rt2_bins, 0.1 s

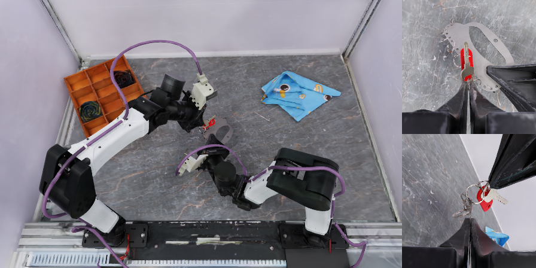R 285 6 121, 91 42 -5, 25 -45 86, 2. L 318 36 169, 35 -66 -66, -85 -52 6, 1. Camera -164 2 955, 49 4 -87, 1 -100 -4

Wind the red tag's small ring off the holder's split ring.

0 129 127 128 131 130 128 255 127 127 126 128 128 128 255
